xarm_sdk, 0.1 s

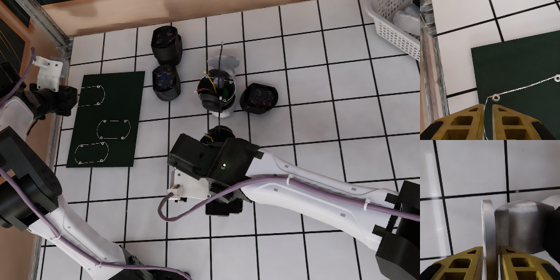R 180 132 106, 5 26 -96, 100 3 6, 12. L 441 546 71, 64 -4 -77, -16 -98 -8, 4. Camera -10 -20 877, 36 22 -91, 8 -98 -20
right.set_servo_cartesian([179.8, 132.4, 106.5, 176.2, -15.0, 92.7])
right.set_gripper_position(107)
left.set_servo_cartesian([441.2, 545.6, 71.3, -173.8, -39.4, -13.1])
left.set_gripper_position(35)

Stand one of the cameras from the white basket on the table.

right.set_servo_cartesian([181.9, 123.1, 84.9, 174.1, -11.6, 92.2])
right.set_gripper_position(0)
left.set_servo_cartesian([441.2, 545.6, 71.2, -173.9, -39.3, -13.0])
left.set_gripper_position(0)
